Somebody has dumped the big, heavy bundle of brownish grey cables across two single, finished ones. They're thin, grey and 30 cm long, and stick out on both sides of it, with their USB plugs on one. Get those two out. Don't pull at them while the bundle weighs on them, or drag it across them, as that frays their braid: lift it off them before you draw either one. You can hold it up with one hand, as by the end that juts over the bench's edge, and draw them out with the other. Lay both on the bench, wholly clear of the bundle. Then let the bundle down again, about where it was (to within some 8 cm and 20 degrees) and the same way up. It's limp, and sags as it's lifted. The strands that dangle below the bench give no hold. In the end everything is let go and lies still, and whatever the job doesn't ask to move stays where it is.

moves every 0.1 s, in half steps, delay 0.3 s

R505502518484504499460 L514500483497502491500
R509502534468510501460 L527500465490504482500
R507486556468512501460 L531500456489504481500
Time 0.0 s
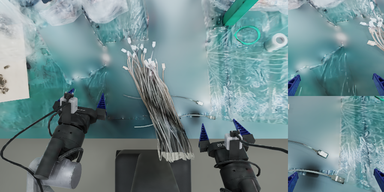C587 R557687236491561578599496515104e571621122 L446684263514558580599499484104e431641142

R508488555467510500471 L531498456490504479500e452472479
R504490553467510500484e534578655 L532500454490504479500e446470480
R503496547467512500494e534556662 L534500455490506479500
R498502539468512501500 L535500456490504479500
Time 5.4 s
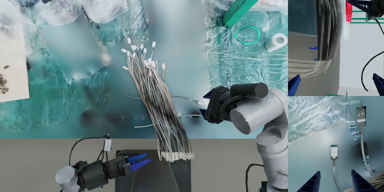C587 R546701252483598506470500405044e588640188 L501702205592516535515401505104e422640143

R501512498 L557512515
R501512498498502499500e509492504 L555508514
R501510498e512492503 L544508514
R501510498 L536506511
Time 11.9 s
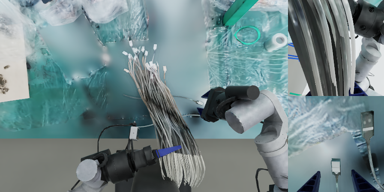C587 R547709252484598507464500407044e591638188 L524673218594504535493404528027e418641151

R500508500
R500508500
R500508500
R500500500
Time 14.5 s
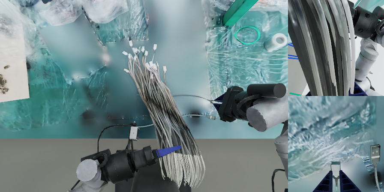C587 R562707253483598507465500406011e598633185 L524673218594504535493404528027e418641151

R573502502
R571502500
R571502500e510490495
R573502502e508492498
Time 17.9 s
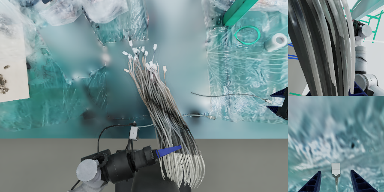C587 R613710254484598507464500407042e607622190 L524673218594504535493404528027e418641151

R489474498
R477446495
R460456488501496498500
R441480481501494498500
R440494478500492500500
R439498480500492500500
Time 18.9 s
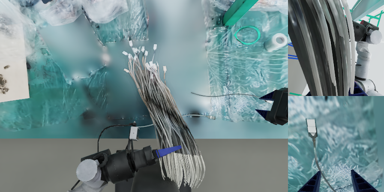C587 R595703250483598507468501405042e608623181 L524673218594503535493404528027e418641151

R430504476500492500500
R431504477500494500500
R431506477500494500500
R435504480500492500500
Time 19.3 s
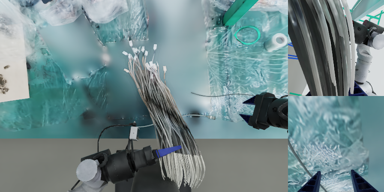C587 R581704246483598506473501404042e605627177 L524673218594503535493404528027e418641151

R459502486
R467502488e483516496
R468504487498498499500e483516496
R465502487
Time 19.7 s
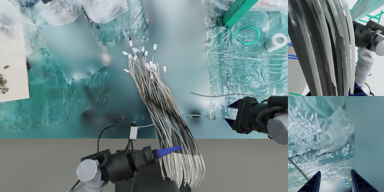C587 R569705242482598505477501403042e603630176 L524673218594503535493404528027e418641151

R475502491500496500500
R482500495
R484500495
R486500496
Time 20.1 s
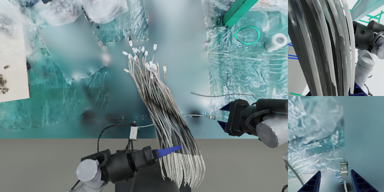C587 R564705240482598504478500402042e600632175 L524673218594503535493404528027e418641151

R487500494
R491500496
R491500496500498500500
R491502496
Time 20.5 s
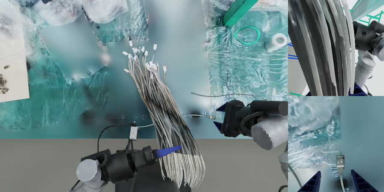C587 R560705240482598504479500402042e599633175 L524673218594503535493404528027e418641151

R491500496
R494500498
hold
hold
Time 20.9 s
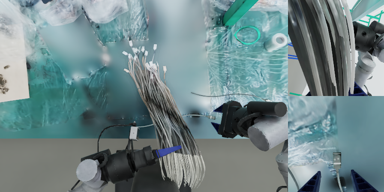C587 R558706239482598504480500402042e599633175 L524673218594503535493404528027e418641151

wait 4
R500504500
R501508498499500497500
R501510498
R500510500
R502512501
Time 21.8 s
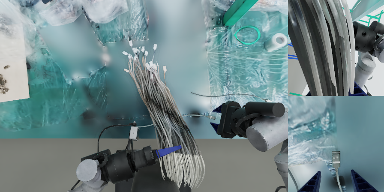C587 R558706239482598504480501402042e598634175 L524673218594503535493404528027e418641151

R502512501498502499500
R501510498
R501510498
R501512498
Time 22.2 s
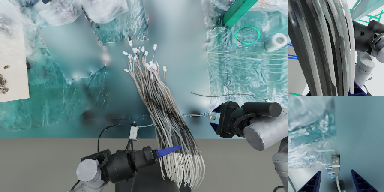C587 R558708239483599504480500402042e598634175 L524673218594503535493404528027e418641151

R501512498
R501510498
R503510499
R503510499
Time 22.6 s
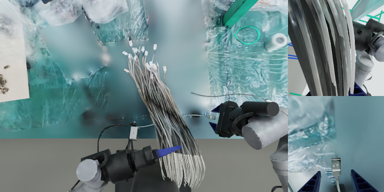C587 R558710239484599503479500402042e597635175 L524672218594503535493404528027e418641151

R501508498
R500500500
hold
hold
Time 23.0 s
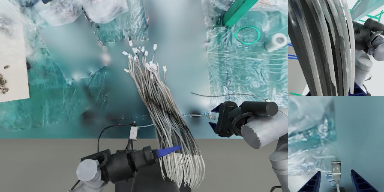C587 R558711239484599503479500402043e597635175 L524672218594503535493404528027e418641151

hold
R500500500500500500460
R500500500500500500460
R500500500500500500470
R500500500500500500490
R500500500500500500490
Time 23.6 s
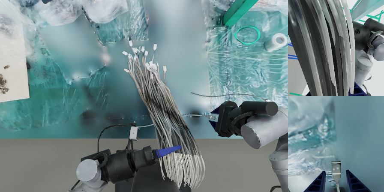C587 R558711239484599503479500402011e597635176 L524672218594503535493404528027e418641151

R500500500500500500490
R519488500
R538474500
R563478502
R571490500
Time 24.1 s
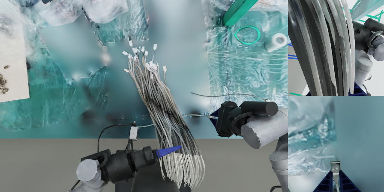C587 R558711239483599503479500402011e597635175 L524672218594503535493404528027e418641151

R562498499
R561500501
R568500501
R574502500
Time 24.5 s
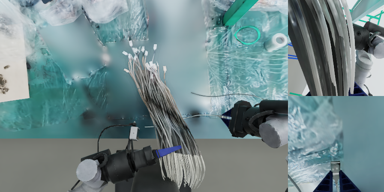C587 R570707239484599503480500402011e602630174 L524672218594503535493404528027e418641151

R573502502
R575500501
R573500502
R571500500
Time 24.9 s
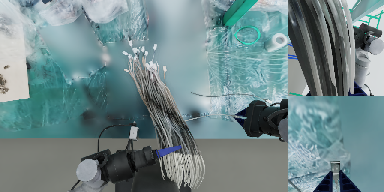C587 R582707239483599503480500402011e605627173 L524672218594503535493404528027e418641151

R573500502
R572498503
R571498505
R573498504
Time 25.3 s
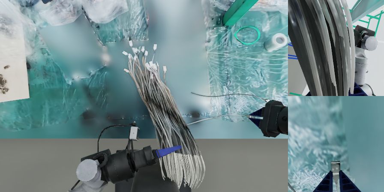C587 R596708239483599503480499402011e608623174 L524672218594503535493404528027e418641151

R571498505
R541498503
R533502504
R534504503
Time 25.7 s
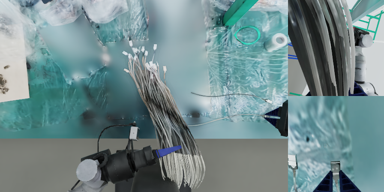C587 R610708239483599503480499402011e610621177 L524672218594503535493404528027e418641151

R537504502
R529502502
R526502505
R517500504
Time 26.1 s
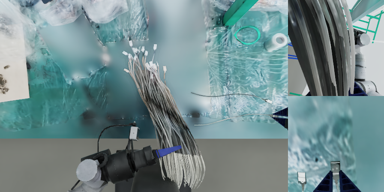C587 R618709240483599503480499402011e611620180 L524672218594503535493404528027e418641151

R511502502
R511504502
R511506502
R509506501
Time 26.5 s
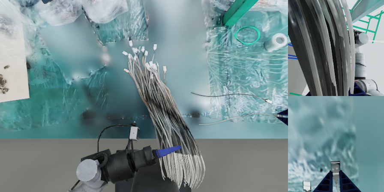C587 R621709240484599503479499402011e611619182 L524672218594503535493404528027e418641151

R509506501
R509506501
R506504502
hold
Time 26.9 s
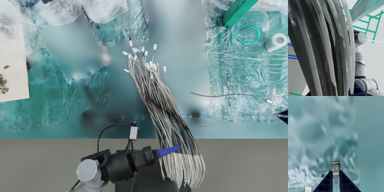C587 R623710240484599503479500402011e611619183 L524672218594503535493404528027e418641151

hold
hold
hold
R499500502500500500533 L504528493506502506490
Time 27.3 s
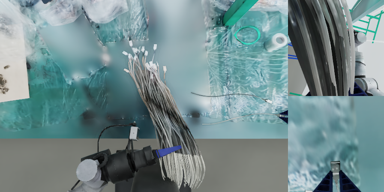C587 R624711240484599503479500402011e611619184 L524672218594503535493404528027e419641150

R499500502500500500533 L507556485512502510490
R500500500500500500526 L508570484513502513490
R500500500500500500507 L508572484510500514490
R500476500 L506572487511500512490
R500450500 L505572489511500512490
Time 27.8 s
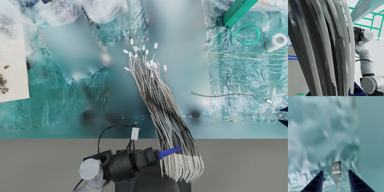C587 R624711240484599503479500402039e611619184 L525679216594506534498402521027e421642150

R504438500 L502568494511500509490
R503446499 L501560498510500506490
R501462498 L500542500504500505490
R501468498 L500528500502500504490
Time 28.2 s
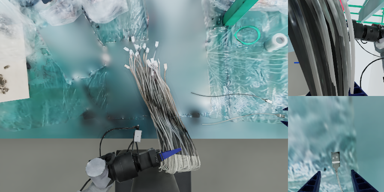C587 R623705240483599503479500402042e612617182 L526693213593511534507401512027e428644150

R501470498 L500520500
R503472499 L499518502502500501490
R503476499 L499516502
R503480499 L499514502502498501490
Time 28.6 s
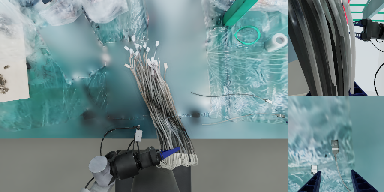C587 R623697240483599503479500402042e614614180 L526701212593512535510401507027e432646152

R503486499 L499512502
R501494498 L499514502e495502508
R501496498 L496516502501498503490e495502511
R501498498 L496520500
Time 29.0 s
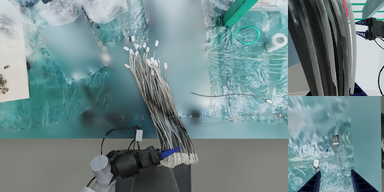C587 R623693240483599503479500402042e615612179 L526703212593511535510401505027e434647154

L496520500
L497518501500500504490
L496514502
L496510502
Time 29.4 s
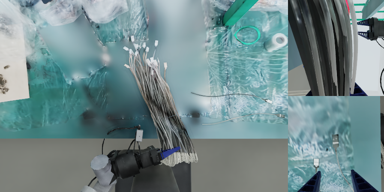C587 R623693240483599503479500402042e616612179 L527705212593511535510401504027e434647155

L497508501
L497508501
L497508501
L497508501
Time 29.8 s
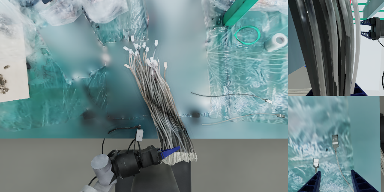C587 R624692240484599503479500402042e616612179 L527705212593512535511401503027e434648155

L497508501
L497506501
L497504501
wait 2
L499502502500498500540
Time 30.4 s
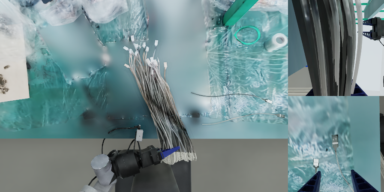C587 R624692240484599503479500402042e616612179 L526706212593512535512401504027e434648156

L499500502500500500540
L500496500499500497540
L504494498501502498528
L502500497500502500514
L502498497500500500505
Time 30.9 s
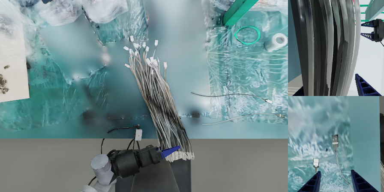C587 R624692240484599503479500402042e616612179 L526707213592513536512401504061e434648156

hold
hold
hold
L481498493
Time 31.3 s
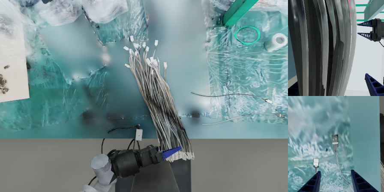C587 R624692240484599503479500402042e616612179 L526706213593513536512401504082e434648156

L460496484
L442494479
L436492478
L432490476
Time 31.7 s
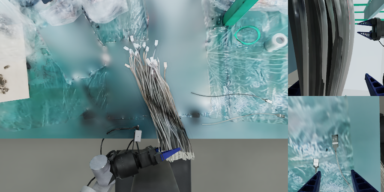C587 R624692240484599503479500402042e616612179 L523706211593513535512401504082e431646154

L432490476
L453494484e491488477
L455478488e490482467
L448456488
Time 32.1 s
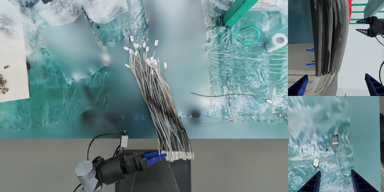C587 R624692240484599503479500402042e616612179 L509704205593513535512401504082e424643148

L447442487
L460430491
L479454499
L494484501e503494488
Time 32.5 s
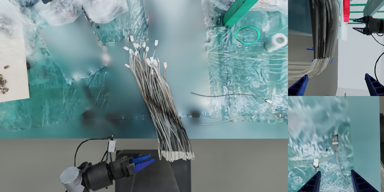C587 R624692240484599503479500402042e616612179 L500697202593513535512401505082e420638142

Le510502495
hold
hold
hold
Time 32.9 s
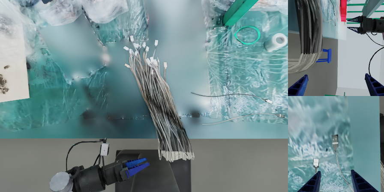C587 R624692240484599503479500402042e616612179 L497691202593513535512401504082e416634139

hold
hold
hold
hold
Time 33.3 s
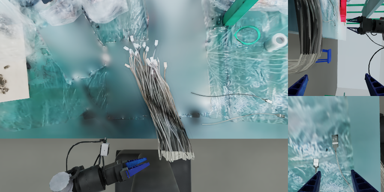C587 R624692240484599503479500402042e616612179 L497691202593513535512401504082e416634138

hold
hold
hold
hold
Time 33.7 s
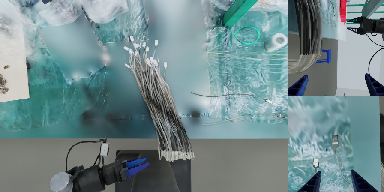C587 R624692240484599503479500402042e616612179 L497691202593513536512401504082e417634138

hold
hold
hold
hold
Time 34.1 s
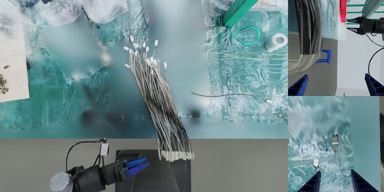C587 R624692240484599503479500402042e616612179 L497691202593513536512401504082e417634138

done
